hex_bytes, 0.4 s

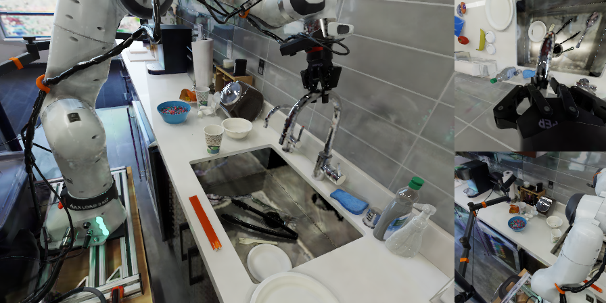R 300 286 724, 14 93 -33, -42 35 84, 44. Camera 803, 3 56 82, 100 -6 0

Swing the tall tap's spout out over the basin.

805800802800800800819
